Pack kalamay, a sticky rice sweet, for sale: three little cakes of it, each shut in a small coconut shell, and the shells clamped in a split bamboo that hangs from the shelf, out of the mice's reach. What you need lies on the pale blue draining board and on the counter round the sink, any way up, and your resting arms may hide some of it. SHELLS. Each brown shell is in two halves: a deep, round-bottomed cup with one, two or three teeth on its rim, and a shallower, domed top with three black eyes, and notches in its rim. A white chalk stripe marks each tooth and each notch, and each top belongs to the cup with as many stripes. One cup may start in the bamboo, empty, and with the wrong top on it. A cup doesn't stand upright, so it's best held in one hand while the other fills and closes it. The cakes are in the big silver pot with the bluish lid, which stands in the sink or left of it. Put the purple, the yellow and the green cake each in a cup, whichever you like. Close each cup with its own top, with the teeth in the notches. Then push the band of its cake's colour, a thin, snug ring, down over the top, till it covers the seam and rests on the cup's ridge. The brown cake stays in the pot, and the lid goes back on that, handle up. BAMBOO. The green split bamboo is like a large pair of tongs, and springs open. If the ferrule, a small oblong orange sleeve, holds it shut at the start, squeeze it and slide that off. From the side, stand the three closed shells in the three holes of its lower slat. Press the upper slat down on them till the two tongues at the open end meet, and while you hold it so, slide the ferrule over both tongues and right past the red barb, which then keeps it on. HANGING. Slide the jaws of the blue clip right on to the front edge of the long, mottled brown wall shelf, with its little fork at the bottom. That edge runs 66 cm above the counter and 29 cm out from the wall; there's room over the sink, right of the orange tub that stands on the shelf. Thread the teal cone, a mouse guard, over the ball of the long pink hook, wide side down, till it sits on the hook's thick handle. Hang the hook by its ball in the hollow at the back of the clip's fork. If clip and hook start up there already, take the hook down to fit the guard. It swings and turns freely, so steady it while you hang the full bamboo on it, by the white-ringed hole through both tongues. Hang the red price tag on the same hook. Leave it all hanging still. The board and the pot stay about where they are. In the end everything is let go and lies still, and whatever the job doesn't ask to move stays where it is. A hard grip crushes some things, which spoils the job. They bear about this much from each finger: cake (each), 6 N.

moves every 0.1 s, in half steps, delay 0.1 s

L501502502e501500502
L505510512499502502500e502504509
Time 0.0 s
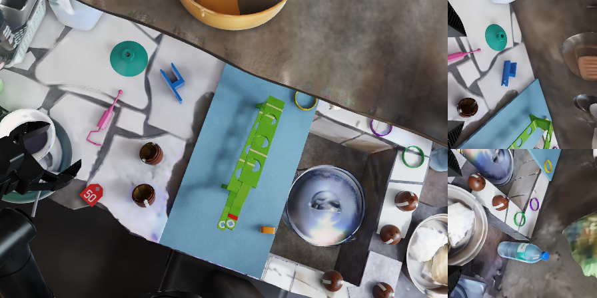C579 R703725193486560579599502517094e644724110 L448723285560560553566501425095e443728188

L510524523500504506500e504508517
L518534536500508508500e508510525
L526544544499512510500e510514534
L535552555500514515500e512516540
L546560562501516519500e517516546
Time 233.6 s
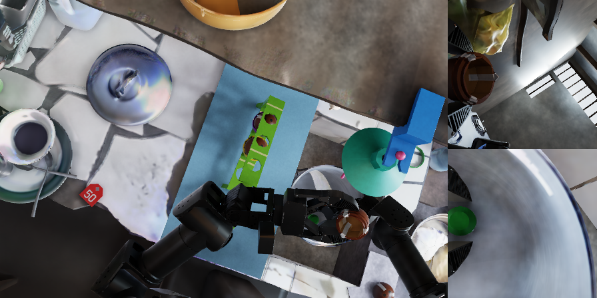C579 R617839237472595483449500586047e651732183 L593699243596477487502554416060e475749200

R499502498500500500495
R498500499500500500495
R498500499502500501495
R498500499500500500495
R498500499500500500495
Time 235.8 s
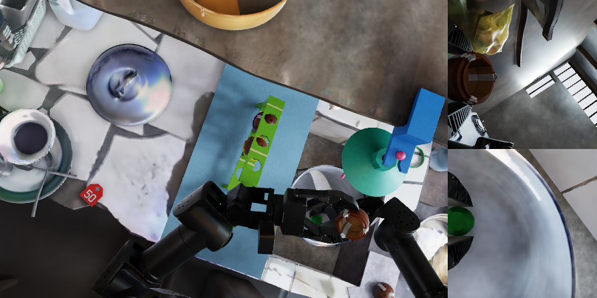C579 R617834237472595483450500586036e655730180 L593699243596477487502554416060e475749200

hold
R501496504502502501500e502500499
R498484516503508505500e506498491
R494468530504520509500e508498484
R497450543505530512500e515498473
R503430550509536515500e520496464
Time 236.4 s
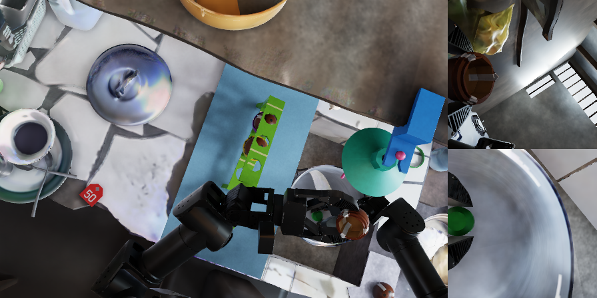C579 R616827243465593490462496592036e657729177 L593699243596477487502554416060e475749200

R514412557508540517500e524492457
R526394558508544519500e525490453
R537378555510546519500e528486447
R548364546508546519500e530480442
R554352533507544520500e530476442
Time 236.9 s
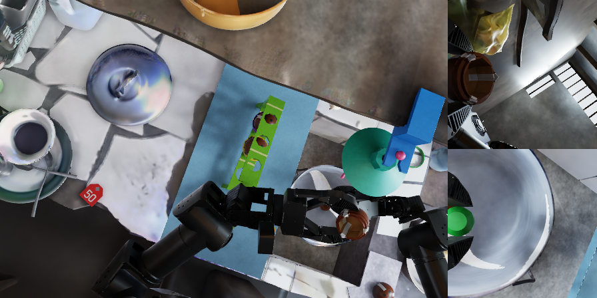C579 R624800256451586513503487599036e663726165 L593699243596477487502554416060e475749200

R553344520508538519500e530472442
R549346500504532516500e529466444
R537346487502528515500e526462447
R528352472501522513500e526460449
R513364460500514508500e523458452
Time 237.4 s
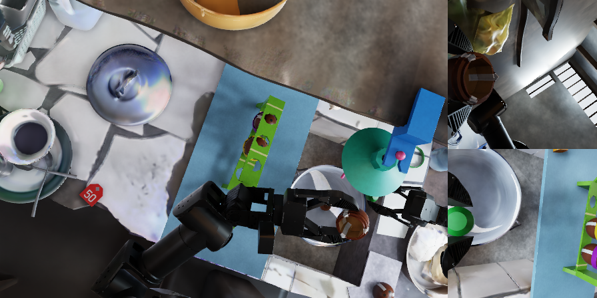C579 R635761255444577529534489593036e670717152 L593699243596477487502554416060e475749200

R500380452499510504500e521458458
R489398448495506503500e518460463
R482416444494502500500e514462471
R480434449494500498500e513466474
R481452456495498497500e509472480
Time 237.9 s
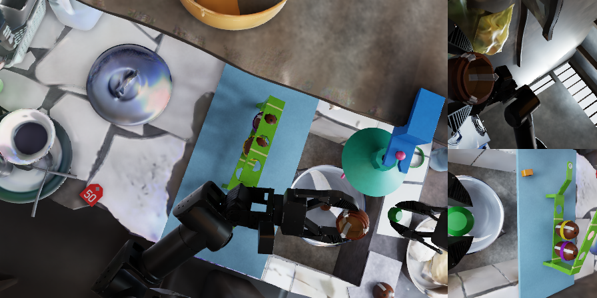C579 R632736242443577529539495592036e674708143 L593699243596477487502554416060e475749200

R486468465e506480485
R489482479e503488490
R496494491e501494496
hold
hold
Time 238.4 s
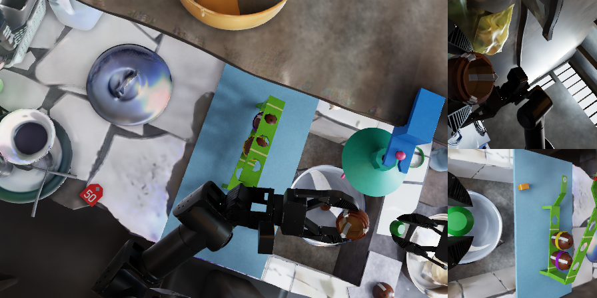C579 R630732237444578527538495592036e675704140 L593699243596477487502554416060e475749201

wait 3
L508500500496502499490e500500508
L528504497489506503490e499496535
L554518491480512513490e497490567
L574540484475516524490e496480596
L581574482474514537490e494468610
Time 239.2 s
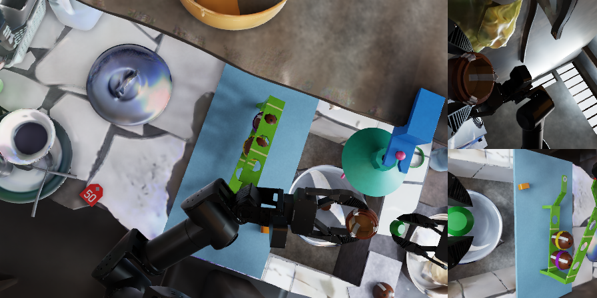C579 R630732237444578527538495592036e675704140 L603703242597483484492542409060e474746212

L571610481477510548490e490456611
L549638488483504556490e488448602
L521646499490500555490e486446587
L500626508494498546490e487454565
L491582510498496531490e492470537
